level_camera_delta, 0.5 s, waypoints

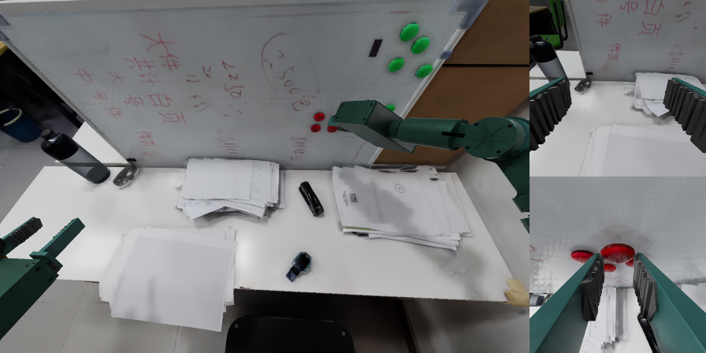R 172 380 392, -36 59 72, 84 55 -3, 26. L -406 349 119, 5 39 92, 100 -3 -4, 80. Camera 634, -4 85 53, 100 4 0

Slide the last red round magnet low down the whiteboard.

R502500508500501499513 L500500500
